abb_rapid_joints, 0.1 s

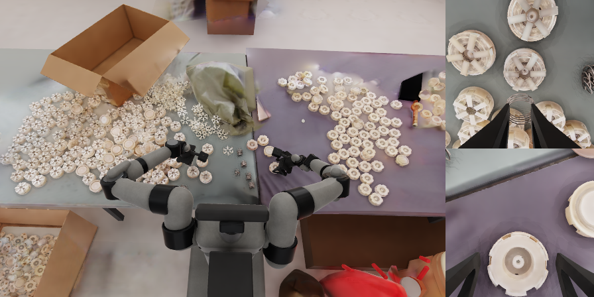R joints -55 49 -86 -64 40 -9 -39, 449 -251 33, 18 54 -82, 94 -33 -1, 73. L joints -50 60 -64 -108 -12 21 -65, 417 203 102, -2 -9 -100, -97 26 0, 20. Camera -188 19 1233, 52 1 -85, 3 -100 0
T_ROB_R: MoveAbsJ [-55.4,49.2,-85.8,-64.0,40.3,-9.5,-39.2], vmax, fine, tool0;
T_ROB_R: g_MoveTo 72.6;
T_ROB_L: MoveAbsJ [-49.9,59.8,-64.5,-108.1,-12.2,21.1,-65.0], vmax, fine, tool0;
T_ROB_L: g_MoveTo 19.9;

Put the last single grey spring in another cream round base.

T_ROB_R: MoveAbsJ [-53.5,47.9,-85.1,-62.2,39.6,-10.1,-38.6], vmax, fine, tool0;
T_ROB_R: g_MoveTo 73.1;
T_ROB_L: g_MoveTo 13.2;
